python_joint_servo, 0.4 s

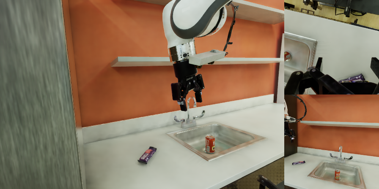R joints 9 -34 16 -147 -1 109 7, 320 123 399, -2 -20 -98, -25 95 -19, 84. Camera -85 476 519, 92 -37 -13, -38 -92 -5
arm.servo_j([0.165, -0.601, 0.281, -2.572, -0.024, 1.905, 0.121])
arm.gripper.move(0.084)

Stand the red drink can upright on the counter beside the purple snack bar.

arm.servo_j([0.103, -0.451, 0.238, -2.494, -0.032, 1.991, 0.028])
